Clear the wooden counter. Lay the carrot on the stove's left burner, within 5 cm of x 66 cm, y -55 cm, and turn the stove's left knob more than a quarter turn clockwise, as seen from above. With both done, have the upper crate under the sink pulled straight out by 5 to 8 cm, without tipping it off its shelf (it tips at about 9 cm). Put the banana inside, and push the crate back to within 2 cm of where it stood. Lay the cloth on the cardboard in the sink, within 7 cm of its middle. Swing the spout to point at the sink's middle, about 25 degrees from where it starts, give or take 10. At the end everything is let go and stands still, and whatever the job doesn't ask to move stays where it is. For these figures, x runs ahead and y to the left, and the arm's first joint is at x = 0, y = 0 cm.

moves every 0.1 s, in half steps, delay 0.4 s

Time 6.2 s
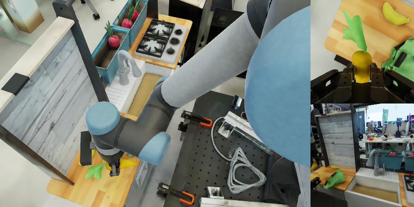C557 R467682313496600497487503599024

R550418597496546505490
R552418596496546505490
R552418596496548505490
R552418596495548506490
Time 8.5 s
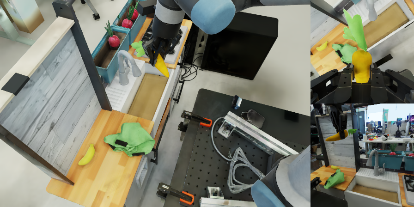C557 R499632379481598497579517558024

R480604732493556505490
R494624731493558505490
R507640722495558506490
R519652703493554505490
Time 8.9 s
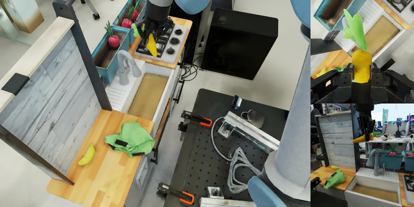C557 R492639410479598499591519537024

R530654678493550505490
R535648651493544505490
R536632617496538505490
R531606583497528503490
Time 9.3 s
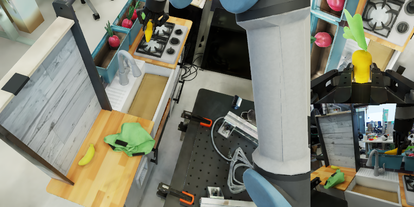C557 R491660450477597504597523503024

R520570550497518503490
R510534522499508502490
R503512505
R503506500
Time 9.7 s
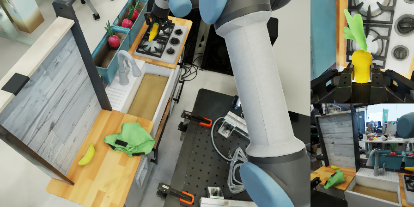C557 R497684476475597507594526476024

R501506498
R501506498
R501506498
R501504498
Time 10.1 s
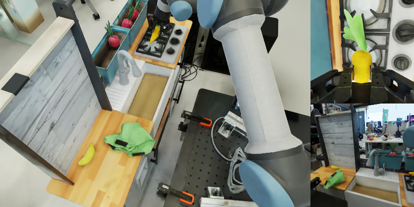C557 R499690481475596508592526471024

R501504498
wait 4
R497512500
R494524500
R492532501
R490532502
R487530502
R487530502
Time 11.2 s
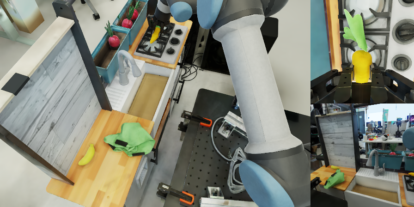C557 R499692481475597508592526471024

R489524501
R490518502
R490512502
R493504502500500500531
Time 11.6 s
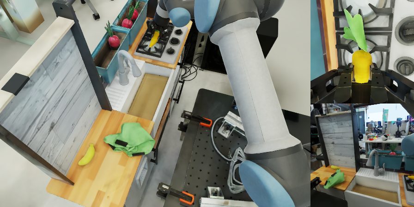C557 R498698481475597508592526471024

R494500500500500500531
R496496502500500500531
R496496502500500500523
R496496502500500500510
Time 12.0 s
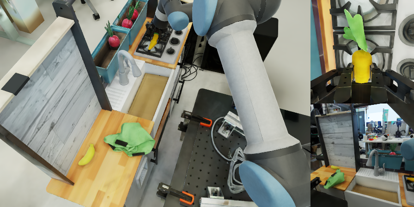C557 R497701481475597508592526471024

hold
hold
hold
hold
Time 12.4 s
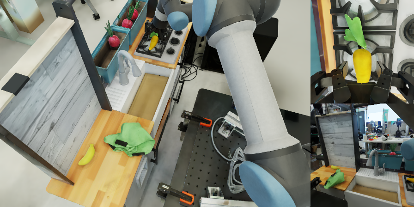C557 R496701481475597507592526470055

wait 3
R511452496
R524406491
R522414493
R511456499
R503492503
R503494503
R503494503
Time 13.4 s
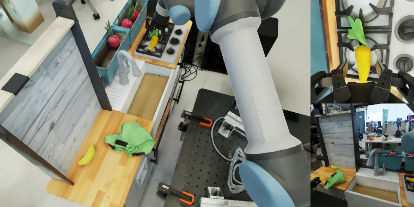C557 R498692480475597507592526470055

R502494504
R502494501
R502496501
R500496500
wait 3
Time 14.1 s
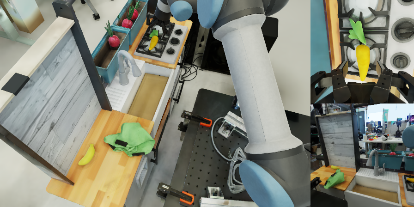C557 R499690480475597507592526470055

R522510490499496492500
R576534465494488471500
R625550442488480453500
R622544442487480454500
R569522467493488475500
R521506489498496493500
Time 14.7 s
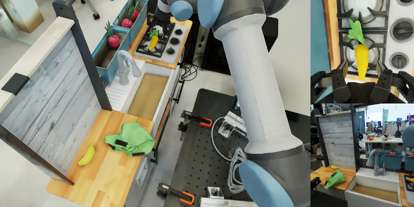C557 R501691479478597507593523472055

hold
hold
hold
hold
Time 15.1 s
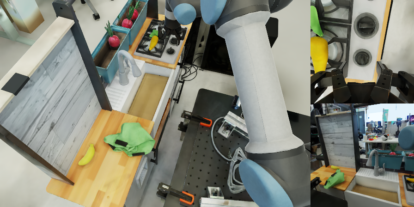C557 R518697471500600500598500480055

R501502498500500500461
R501504498500500500461
R500506500500498500461
R500506500500498500476
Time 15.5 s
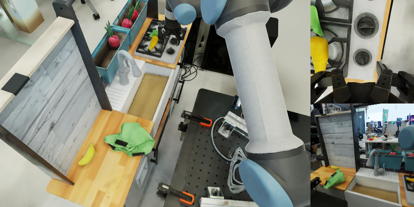C557 R518697471500600500598500480055

R500508500500498500492
R500510500
R500512500498498499500
R501514498
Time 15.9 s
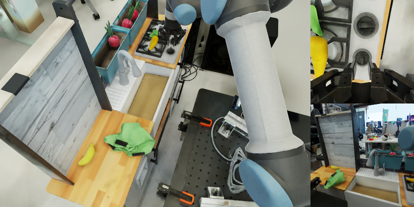C557 R518697471500600500598500481020

R500516497498496499500
R500516497
R500516497
R500516497500498500500
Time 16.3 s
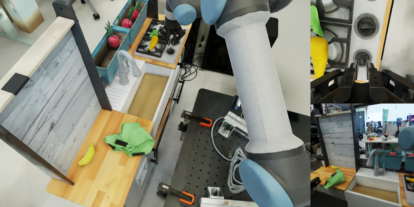C557 R518697471500600500598500482016

R500516497
R500518497500496500500
R498518496
R500518494
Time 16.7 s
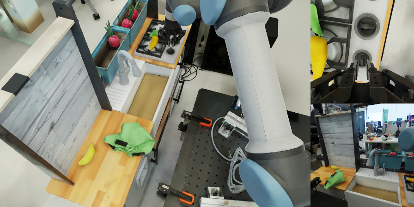C557 R518698471500600500599500483016

R498518496497498500500
R500518497
R500518497
R501518496498498499500
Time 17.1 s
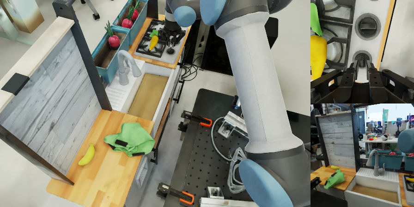C557 R518699471500600501599500485016

R498516496
R498516496
R498516496
R500518497
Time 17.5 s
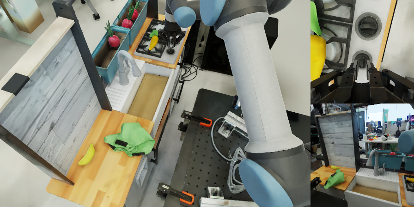C557 R518700471500600500599500486016

R500516497
R498516496
R498516496
R500516497
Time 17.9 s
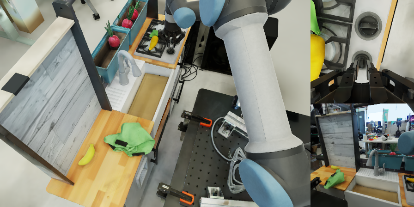C557 R518701471500600500599500487016

R500514497
R498514496
R498514496
R500514497
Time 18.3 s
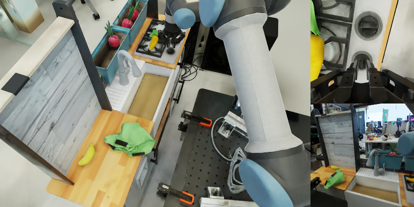C557 R518702471500600500599500487016

R498510499500544500500
R498504499500590500500
R498502499500628500500
R498502499500630500500
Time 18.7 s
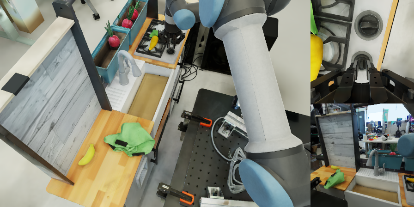C557 R518703471500600500599500487016

R498500499500628500500
R498500499500628500500
R498500499500628500500
R500500500500628500500
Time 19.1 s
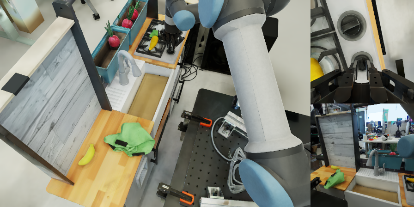C557 R518704471500600500578500438016

R500500500500628500500
R498500499500626500500
R498500499500628500500
R500500500500628500500
